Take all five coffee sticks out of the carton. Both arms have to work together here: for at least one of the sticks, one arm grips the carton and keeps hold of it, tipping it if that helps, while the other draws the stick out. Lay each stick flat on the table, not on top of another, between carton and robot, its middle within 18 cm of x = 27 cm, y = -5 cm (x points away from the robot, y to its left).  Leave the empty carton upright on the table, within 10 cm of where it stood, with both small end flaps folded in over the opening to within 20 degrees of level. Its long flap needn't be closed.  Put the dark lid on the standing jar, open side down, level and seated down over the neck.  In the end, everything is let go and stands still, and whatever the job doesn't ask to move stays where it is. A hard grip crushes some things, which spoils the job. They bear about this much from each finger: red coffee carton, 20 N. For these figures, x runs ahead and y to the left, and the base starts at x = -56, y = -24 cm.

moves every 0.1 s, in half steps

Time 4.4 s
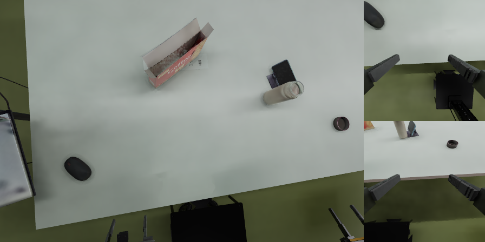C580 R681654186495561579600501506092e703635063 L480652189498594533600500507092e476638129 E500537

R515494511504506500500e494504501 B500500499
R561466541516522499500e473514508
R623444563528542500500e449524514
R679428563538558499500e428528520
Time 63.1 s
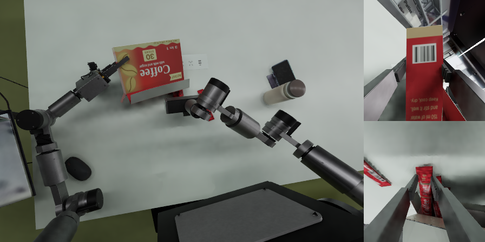C580 R526681296496594533401501487022e592631256 L473646324573503569541418460045e436646203 E500537

R504498472492500498490
R502498472492500498490
R502500472492500498490
R503500470492500498490
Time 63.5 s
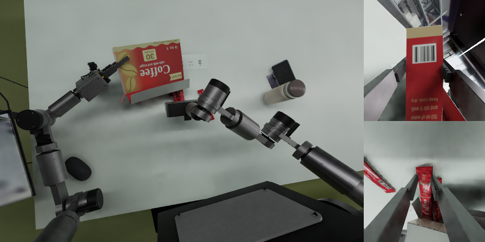C580 R527681291498596527401502487022e591631255 L473646324573503569541418460045e436646203 E500537

R503498470492500500490
R502498472492500500490
R504500472492500498490
R505500470492498498490
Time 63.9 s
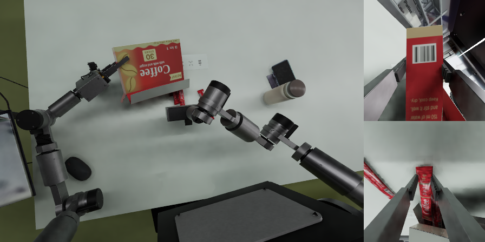C580 R528680285499598521401501488022e590631253 L473646324573503569541418460045e436646203 E500537

R503498470492498500490
R502498472492500500490
R504498472492500498490
R506500475492498498490
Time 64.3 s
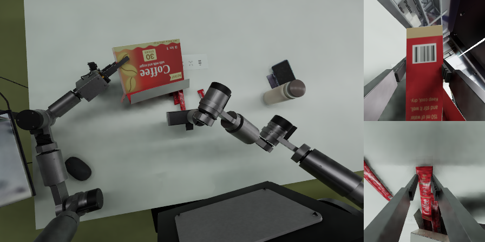C580 R529680279499599516401501487022e590632252 L473646324573503569541418460045e436646203 E500537

R506500475492498498490
R509498479492498498490
R512498482492496500490
R517500487494494501490
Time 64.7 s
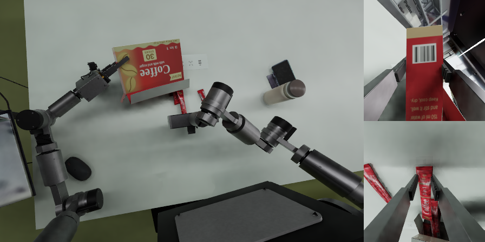C580 R530679274499600510401501485022e591633251 L473646324573503569541418460045e436646203 E500537

R520502492492494498490
R521502497492494498490
R523500499492492498490
R526500502494492499490
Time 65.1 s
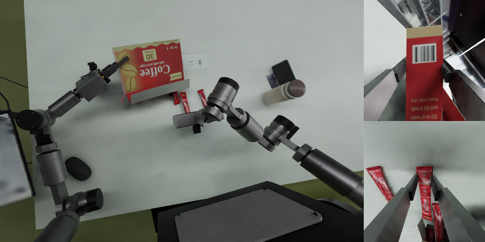C580 R535680273500600504402501480022e593634253 L473646324573503569541418460045e436646203 E500537

R528500502494492499490
R528502502492490498490
R528502504492490498490
R528500504494492499490
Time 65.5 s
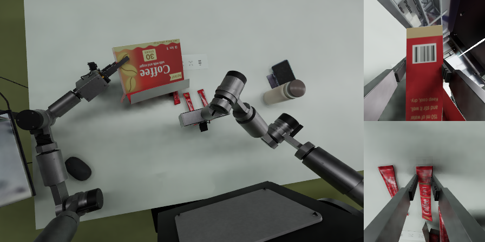C580 R541680274501600499404501473022e597635255 L473646324573503569541418460045e436646203 E500537

R526500504494494499490
R516502502494494499490
R514502501496494499490
R516502502
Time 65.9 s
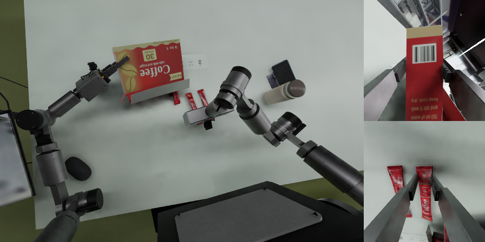C580 R545680275502600496405501470022e600635256 L473646324573503569541418460045e436646203 E500537

R514502503498498500490
R512506503
R510510500
R510508500
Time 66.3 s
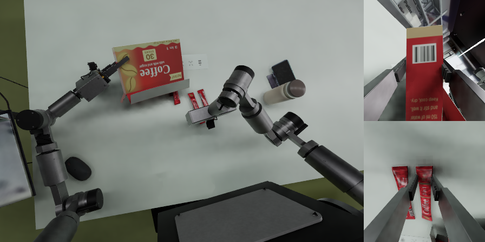C580 R547681275502600495405500469022e602636257 L473646324573503569541418460045e436646203 E500537

R504504501500498500514
R500502500500498500514
R500500498498500500510
hold
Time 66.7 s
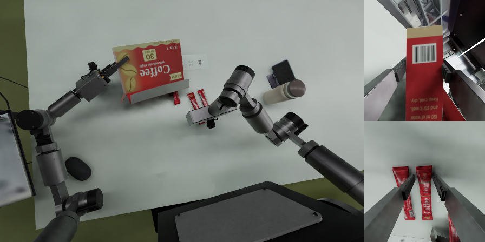C580 R548682275502600495405500469035e602636257 L473646324573503569541418460045e436646203 E500537

hold
hold
R500488500
R500476500
R500478500500500500531
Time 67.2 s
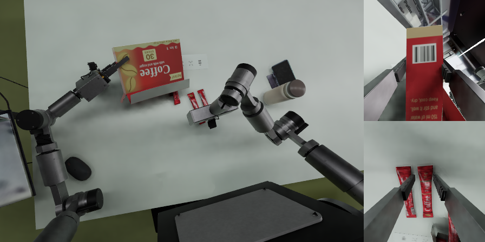C580 R548679275503600494405501468040e602635258 L473646324573503569541418460045e436646203 E500537

R500484500500500500531
R500486500500500500520
R500486500500500500507
R500492500
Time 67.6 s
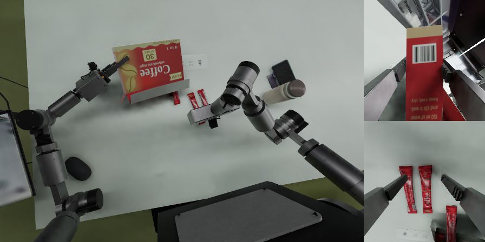C580 R548676275503600494405501468065e601634258 L473646324573503569541418460045e436646203 E500537

hold
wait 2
R486502509506500501500e494498499
R454508531523502505500e485496495
R419508551541502511500e476494490
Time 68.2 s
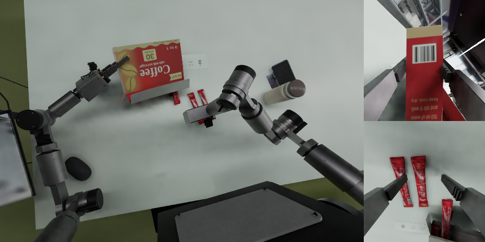C580 R541677280499600506405501469065e599634258 L473646324573503569541418460045e436646203 E500537

R401498560546500514500e470492489
R401488556544498516500e471490491
R435486533528496510500e483494494
R475492513511498505500e493498496
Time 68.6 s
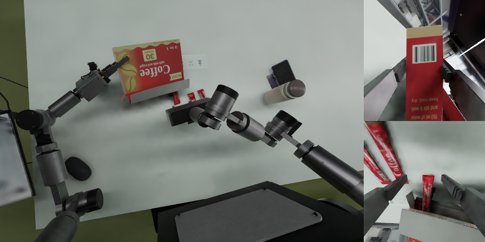C580 R525675289490595531405501468065e594632256 L473646324573503569541418460045e436646203 E500537

R495498503
hold
hold
hold
R497512497498506500476
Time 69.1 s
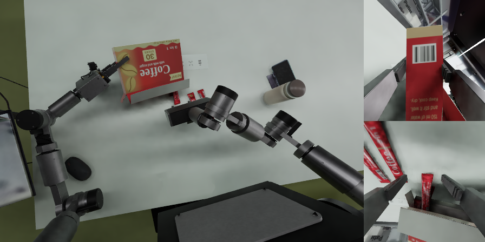C580 R524676289490594532405500469060e593632256 L473646324573503569541418460045e436646203 E500537

R493522494498512500476
R491522494498512500486
R491522494496510499500
R492514506498506500500
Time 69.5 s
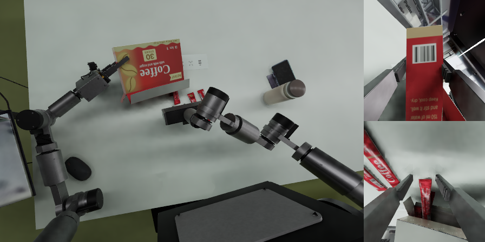C580 R523680288493595530403500477043e591632254 L473646324573503569541418460045e436646203 E500537

R492506517
R493504523
R494502525
R494502525
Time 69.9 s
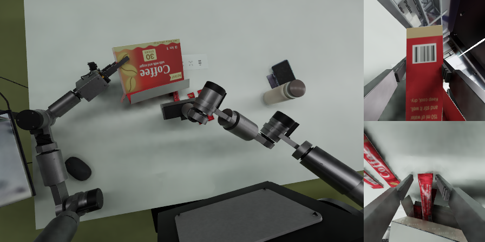C580 R522681293494595531402501478042e590630255 L473646324573503569541418460045e436646203 E500537

R494502525
R496500516
hold
R500500500500500500460
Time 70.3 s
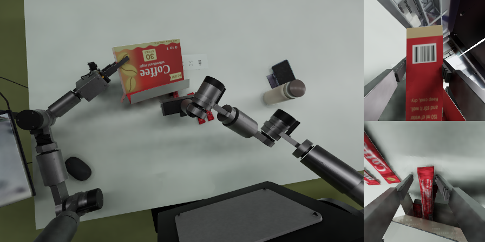C580 R521681296494595531402501479037e590629257 L473646324573503569541418460045e436646203 E500537

R500500498500502500460
R500500500500500500468
R498500500500500500476
R500502500500500500477
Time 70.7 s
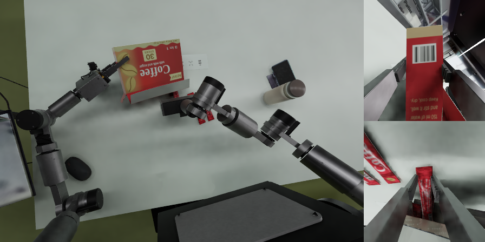C580 R521681296494595531402501478023e590629256 L473646324573503569541418460045e436646203 E500537

R500500500500500500477
R500500500500500500478
R503500488496500499490
R505498477492500498490
R506498473490500498490
R504498472490500498490
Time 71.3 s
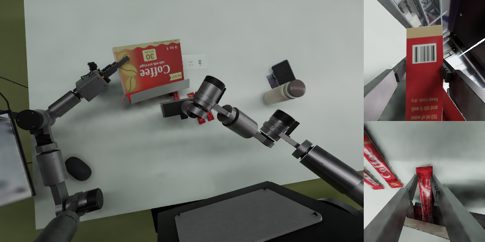C580 R522681292495596526402501479023e589629256 L473646324573503569541418460045e436646203 E500537

R506498473492500498490
R506498473492500498490
R506498473492500498490
R504496472492500498490
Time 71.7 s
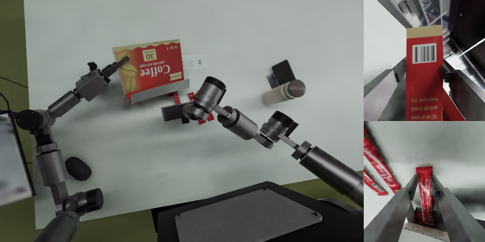C580 R523680286497598520402501479023e588629255 L473646324573503569541418460045e436646203 E500537

R504496472492500498490
R504498472490500498490
R502498472490500498490
R500498473492498498490
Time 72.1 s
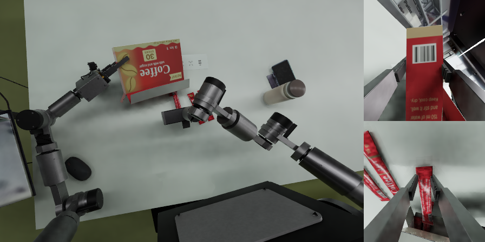C580 R524679280498599514402501478023e587629254 L473646324573503569541418460045e436646203 E500537

R497500477492498498490
R496500474492498498490
R491498477492498498490
R489500477492496498490
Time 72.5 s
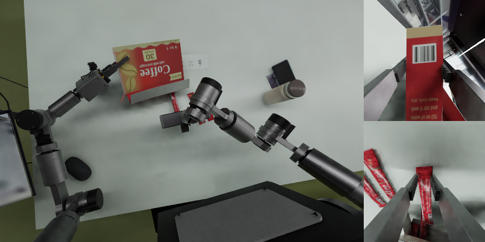C580 R523680275499600508403501477023e585628252 L473646324573503569541418460045e436646203 E500537

R484500478494496499490
R482500480494496499490
R480500481492494498490
R480500481492494498490
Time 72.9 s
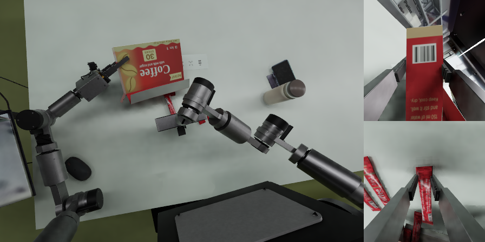C580 R519680271501600502403501474023e581625252 L473646324573503569541418460045e436646203 E500537

R478500481494496499490
R478500481494496499490
R480500481494494499490
R483500484494496499490
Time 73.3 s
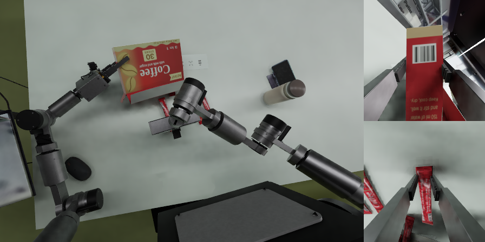C580 R515680267502600498404501471023e577622251 L473646324573503569541418460045e436646203 E500537

R488500489
R488502489496498499490
R486504489496496499490
R490502492
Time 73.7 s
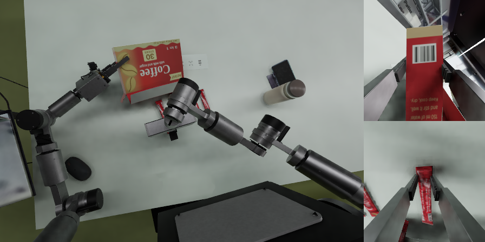C580 R512680265503600495405501469023e575620250 L473646324573503569541418460045e436646203 E500537

R492506492
R492510492
R493508494
R497504497498500500514
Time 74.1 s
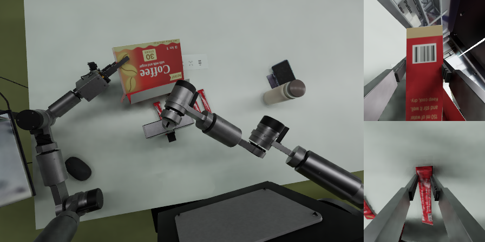C580 R511682263502600495405500469024e574619249 L473646324573503569541418460045e436646203 E500537

R500500500500500500514
R500500500500500500510
hold
hold
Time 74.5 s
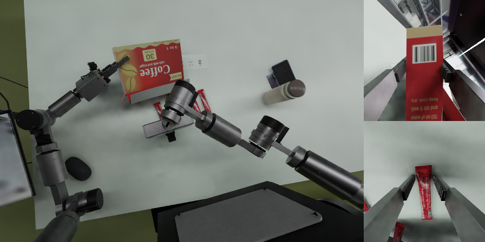C580 R511682263502600495405501469035e574619249 L473646324573503569541418460045e436646203 E500537

hold
R500488500
R500476500
R500478500500500500530
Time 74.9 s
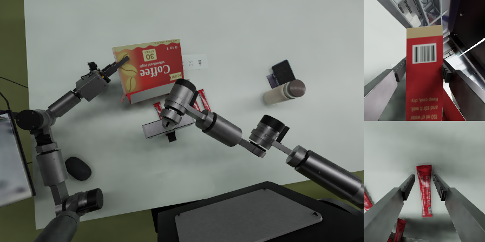C580 R511679263503600495405501469041e574618250 L473646324573503569541418460045e436646203 E500537

R500484500500500500530
R500486500500500500520
R500486500500500500507
R500492500
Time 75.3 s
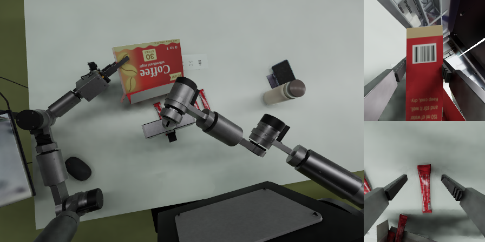C580 R511676263503600495405501468065e573617250 L473646324573503569541418460045e436646203 E500537

hold
hold
hold
L502494498504502501500
L503486497508504502500
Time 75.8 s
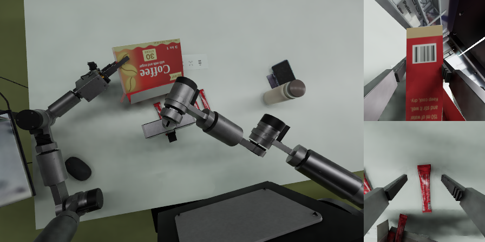C580 R511676263503600495405501468065e573617250 L474645324573502568541419458045e436646203 E500537

L505484495508504500500
L505486495508504500500
L505484495508506502500
L505484495508506502500
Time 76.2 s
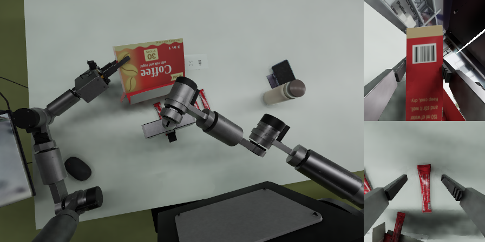C580 R511676263503600495405501468065e573617250 L475641323576498565540422451045e436645204 E500537

L502490498
hold
hold
hold
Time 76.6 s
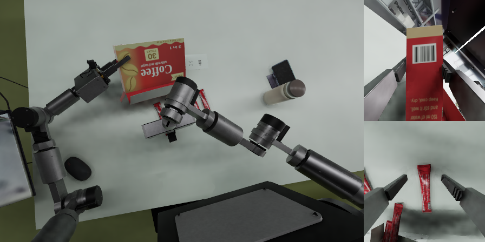C580 R511676263503600495405501468065e573617250 L475641322576497565540423450045e436645205 E500537

hold
hold
R502500511504500501500e503504503
R508500537511502505500e518516510
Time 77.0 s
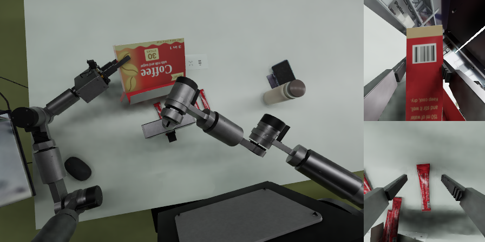C580 R511675265501600497405500468065e574618251 L475641322576497565540423450045e436645205 E500537

R520502566521504509500e535530516
R533504583528502510500e551542520
R540502585532502511500e561546520
R546500576533500509500e564546516
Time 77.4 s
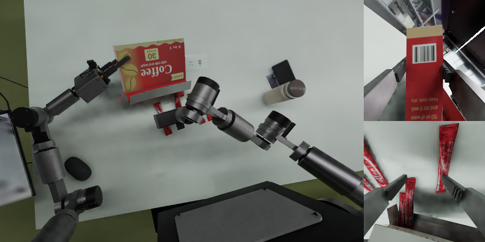C580 R517675281493598518405499470065e584626254 L475641322576497565540423450045e436645205 E500537

R546498562529498507500e560540514
R538498541523498505500e552532508
R524500522514498503500e532520503
R510502508e514508501
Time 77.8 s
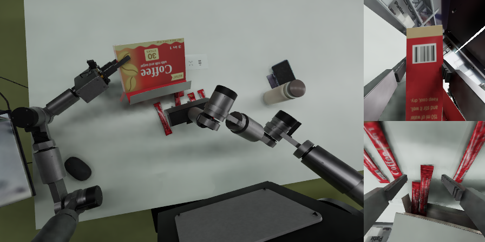C580 R524675289490594531405500469065e593632256 L475641322576497565540423450045e436645205 E500537

hold
hold
hold
hold
R498508502498504500480
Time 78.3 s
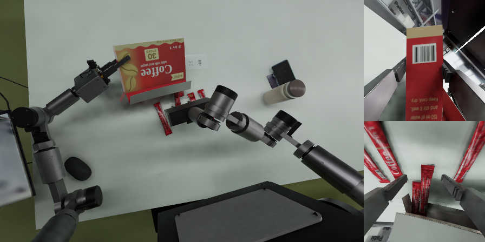C580 R524675289490594531405500469061e593632256 L475641322576497565540423450045e436645205 E500537

R497516503498510500480
R495518503498512500489
R493518503498510500500
R493518505498510500500
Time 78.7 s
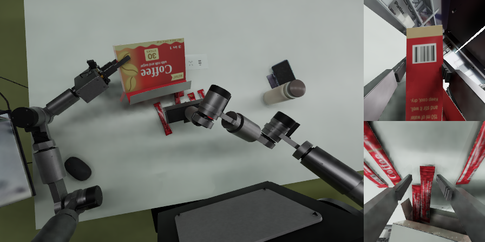C580 R523679290493595531403501476047e592632255 L475641322576497565540423450045e436645205 E500537

R493518503498510500500
R496510501498506500500
hold
R500500500500500500460
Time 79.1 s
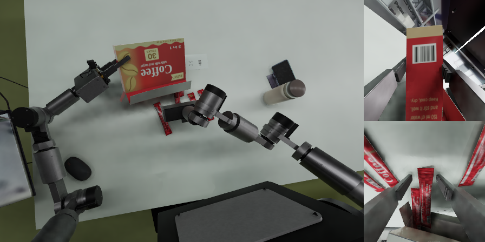C580 R523681290495595530402501480041e591631254 L475641322576497565540423450045e436645205 E500537

R500500500500500500460
R500500500500500500464
R500502500500500500476
R500500500500500500477
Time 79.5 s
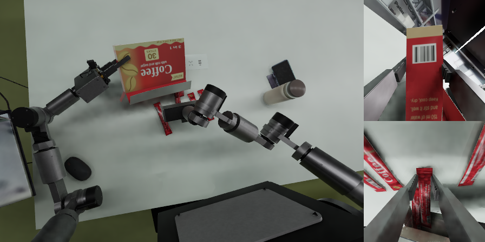C580 R523681290494595530402501480023e591631254 L475641322576497565540423450045e436645205 E500537

R500500500500500500478
R500500500500500500478
R503498488494500499490
R505498477490500498490
R506498473488500497490
R505496470488500497490
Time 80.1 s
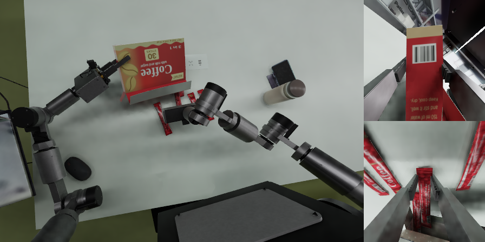C580 R524681286496597524402501480022e590631254 L475641322576497565540423450045e436645205 E500537

R504496472488500497490
R504496472488500497490
R504498484494500499490
R502498482492500498490
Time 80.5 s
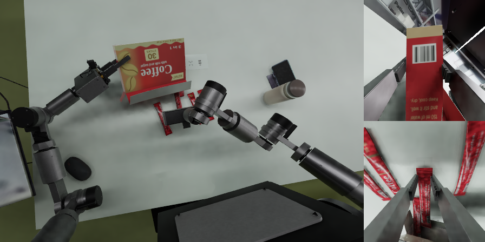C580 R525680281498598517402501480022e588630253 L475641322576497565540423450045e436645205 E500537

R503498476488500497490
R500498471488498497490
R498498473488496497490
R496498474488494497490
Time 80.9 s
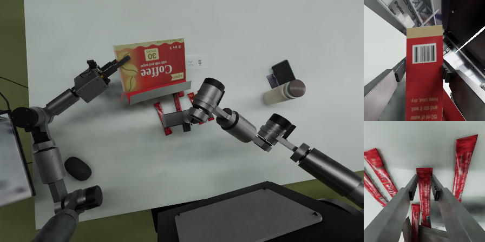C580 R525680276499600508402501478022e586629253 L475641322576497565540423450045e436645205 E500537

R494500474486492497490
R492502474488492497490
R489500475490492498490
R491500484492494498490
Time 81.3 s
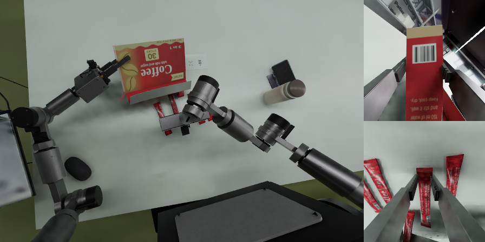C580 R523680271501600500404501473022e584627252 L475641322576497565540423450045e436645205 E500537

R493502486492494498490
R493502484492494498490
R493502484494496499490
R494506488
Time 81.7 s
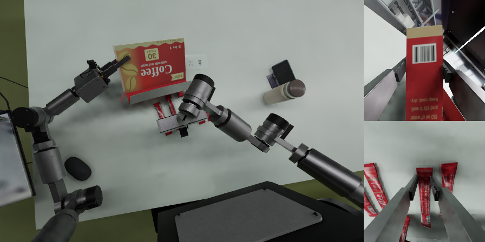C580 R522680268502600496405501470022e582626252 L475641322576497565540423450045e436645205 E500537

R496510491
R497510493
R498504498498498500514
R500500500498498500514
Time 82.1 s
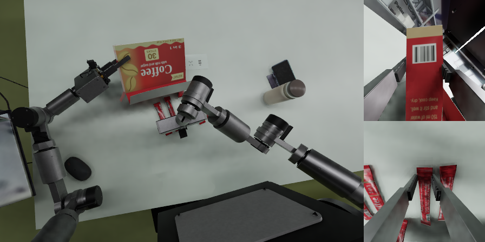C580 R521682267503600495405501469030e582626252 L475641322576497565540423450045e436645205 E500537

R500500500500500500511
hold
hold
hold
R500488500
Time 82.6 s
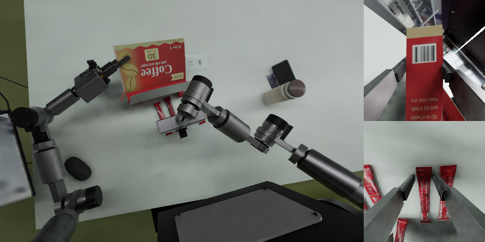C580 R521681267503600495405501469035e582625252 L475641322576497565540423450045e436645205 E500537

R500476500
R500478500500500500530
R500484500500500500530
R500486500500500500520
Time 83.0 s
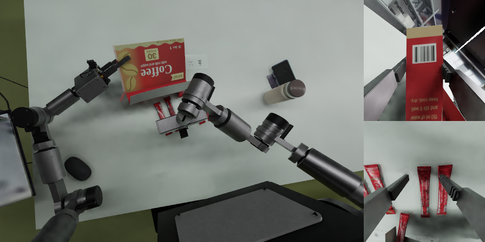C580 R521677267503600495405501468062e581624252 L475641322576497565540423450045e436645205 E500537

R500486500500500500507
R500492500
hold
hold
